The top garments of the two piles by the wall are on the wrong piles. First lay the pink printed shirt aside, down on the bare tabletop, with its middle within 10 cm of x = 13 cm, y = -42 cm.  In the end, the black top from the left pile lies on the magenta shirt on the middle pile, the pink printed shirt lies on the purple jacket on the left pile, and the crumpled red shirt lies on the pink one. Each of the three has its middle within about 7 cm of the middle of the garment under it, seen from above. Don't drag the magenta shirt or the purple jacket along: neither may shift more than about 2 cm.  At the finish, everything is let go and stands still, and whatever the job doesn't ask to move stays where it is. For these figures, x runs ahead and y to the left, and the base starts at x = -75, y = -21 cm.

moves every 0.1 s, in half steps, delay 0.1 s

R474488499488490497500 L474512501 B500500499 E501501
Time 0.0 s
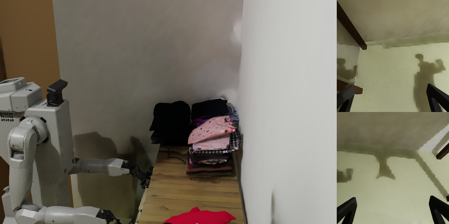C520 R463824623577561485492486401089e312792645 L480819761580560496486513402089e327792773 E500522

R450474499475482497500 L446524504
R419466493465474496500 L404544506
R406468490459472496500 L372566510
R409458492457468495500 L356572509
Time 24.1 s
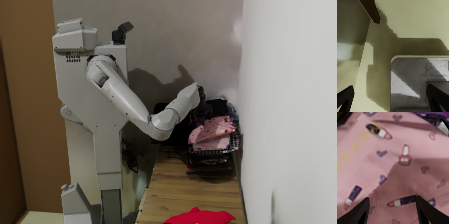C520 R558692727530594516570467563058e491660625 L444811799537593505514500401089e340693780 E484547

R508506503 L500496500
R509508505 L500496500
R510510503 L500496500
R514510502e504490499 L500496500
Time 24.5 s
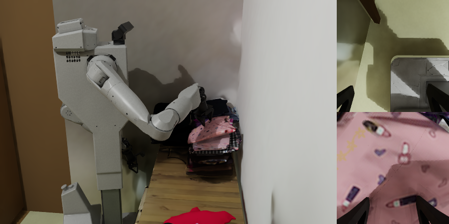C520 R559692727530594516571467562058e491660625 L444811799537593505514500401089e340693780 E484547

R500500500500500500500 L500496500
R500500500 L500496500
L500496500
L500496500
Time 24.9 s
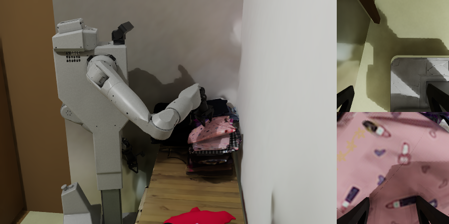C520 R559693727529594516571467562058e492659625 L444811799537593505514500401089e340693780 E484547

R505506503 L500496500
R506512503e499506504 L500496500
R507516505 L500496500
R508516501 L500496500
R508514499500502498460 L500496500
R506514499500502498460 L500496500
R510512501499500496460 L500496500
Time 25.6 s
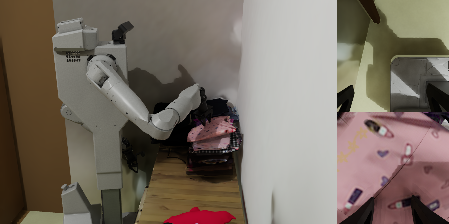C520 R559693727528595516572468562043e491660625 L445811798537593505513500401089e340693780 E484547

R512510500499500496460 L500496500
R512510500499502496460 L500496500
R512508500499500496460 L500496500
R514508500 L500496500
R514508500 L500496500
R512508500 L500496500
R512508500
R512508500
R512508500
R514508500 L500496500
R512508500
R512508500
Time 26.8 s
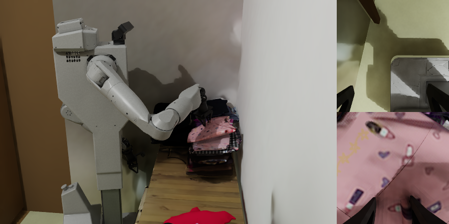C520 R559693727528595516572469562038e491660626 L445811798537593505513500401089e340693780 E484547

R512510496499502496465
R501520492498502500482
R496524488496502503490
R496522488496502503490
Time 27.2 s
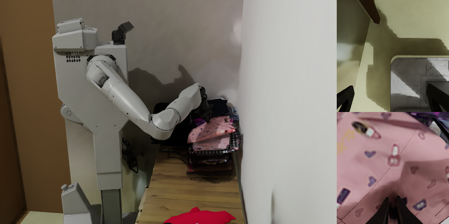C520 R561691730531593519570464562010e492660626 L445811798537593505513500401089e340693780 E484547

R496522486496502503490
R494522487
R494522487497502505490
R494522489497502505490
R494522489497502505490
R494522489497504505490
R494522489497504505490
R494522489497502505490
R494522489497502505490
R494522489497504505490
R496522488497504505490
R494522489497502505490
R489486495497502505490
R484450502497504505490
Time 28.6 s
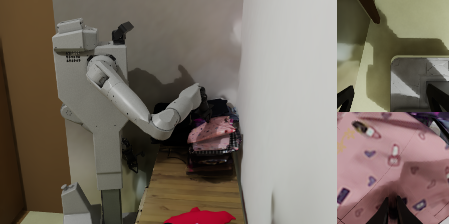C520 R561691730532593519569464562010e492659626 L445811798537593505513500401089e340693780 E484547

R480414503
R483390508
R484378500e530428484
R486378488e524416472
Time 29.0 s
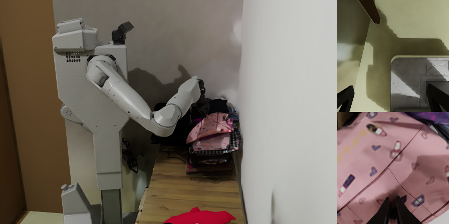C520 R555677730527595516572469562009e495653625 L445811798537593505513500401089e340693780 E484547

R481396440500500498491
R475418407498502500491
R475458380498504502491
R472490371497504506491e424440389
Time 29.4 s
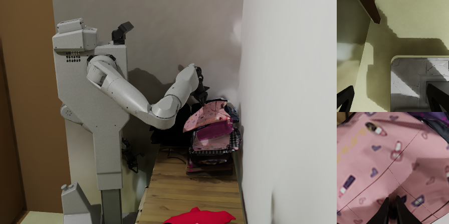C520 R552662719527595516572469562009e494642616 L444811799537593505514500401089e340693780 E484547

R466502367499502508491e412436387
R466494357499502506491e398432387
R467486345499504504491e384430389
R465486331499504506491e368426389
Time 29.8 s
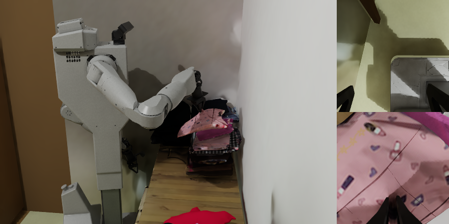C520 R546663697522596515574473562009e479634598 L444811799537593505514500401089e340693780 E484547

R460492322499504508491e356420392
R453496315499504510491e345412398
R450500309499504510491e338404405
R449502301497504510491e331396414
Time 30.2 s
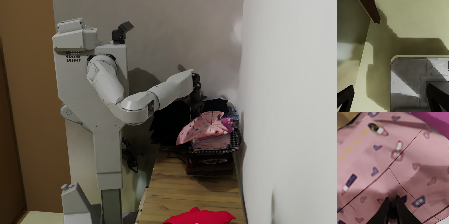C520 R542664678519597515575476561009e465626587 L444811799537593505514500401089e340693780 E484547

R447530301497504510491e335398428
R449552303500506512491e345404440
R455588331500506514491e375428456
R460620358500506516491e409454472
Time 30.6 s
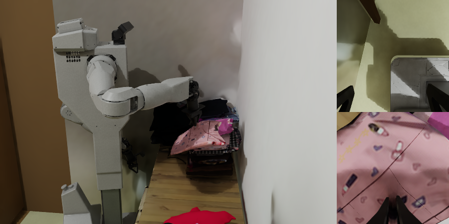C520 R536671655514598515576480562009e447616578 L444811799537593505514500401089e340693780 E484547

R469644403500506516491e458486488
R475660453500502516491e498518500
R478652489500500516491
R497620510503498510491
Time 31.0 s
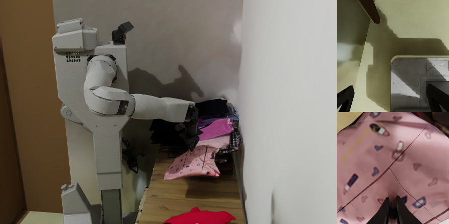C520 R530697639504599513581489558009e439615576 L445811798537593505513500401089e340693780 E484547

R512594516505498503491
R501598504501498508491
R494588503501498508491e518550514
R494574503501500506491e512548514
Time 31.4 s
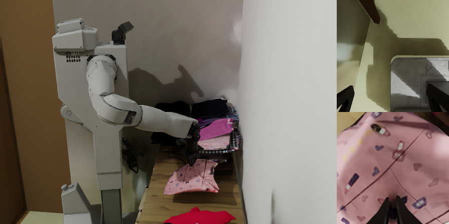C520 R530720640499599515581492558009e445624578 L445811798537593505513500401089e340693780 E484547

R499570504e510546513
R494584503e512546514
R490592497e512544514
R481582509501498506491
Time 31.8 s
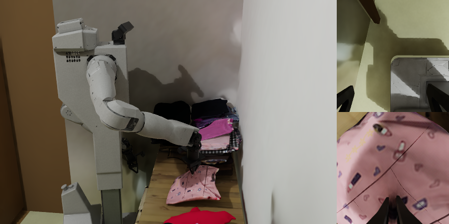C520 R533728639501599515581490558009e447630580 L445811798537593505513500401089e340693780 E484547

R489552510
R503532508
R511510505
R506502503
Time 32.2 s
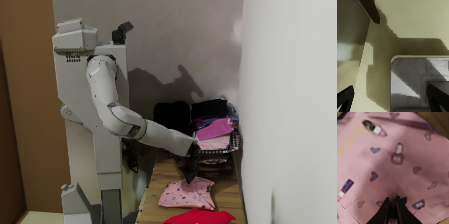C520 R529741641497599516580493559009e448636582 L445811798537593505513500401089e340693780 E484547

R504498501
R504496501
R504496499
R504496499
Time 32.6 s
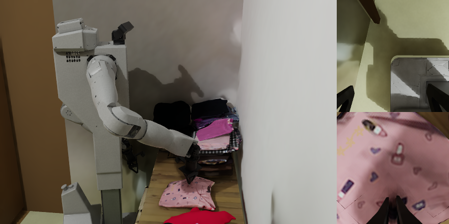C520 R530741641498599516580493559009e449636582 L445811798537593505513500401089e340693780 E484547

R502496500
R500496502
R500496502
R500496502
R500496502
R500496502
R500496500
R500496500
R500496500
R500496502
R500496500
R500496500
R500496500
R500496500
R500496500
R500496500
R500496500
R500496500
R500496500
R500496500500500500523
R500496500500500500523
R500496500500500500518
R496498501
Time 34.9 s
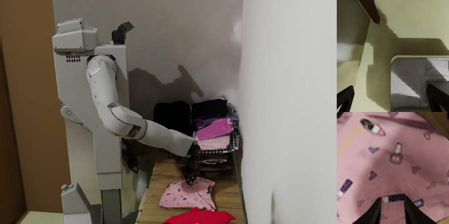C520 R530741641498599516580492559029e449636582 L445811798537593505513500401089e340693780 E484547

R496498499
R496498501
hold
R500466500500500502513
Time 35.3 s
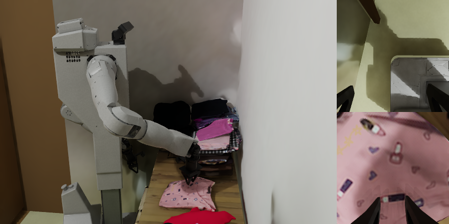C520 R530741641498599516580492559030e449636582 L445811798537593505513500401089e340693780 E484547

R500434498500500502513
R508390501500500498519
R520358497499502496513
R524348501499500496507
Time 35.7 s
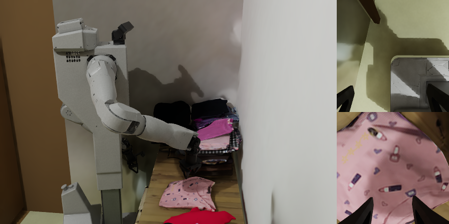C520 R530728642497599516580493559051e447631580 L445811798537593505513500401089e340693780 E484547

R525352503
R521358509
R524358515
R527364537
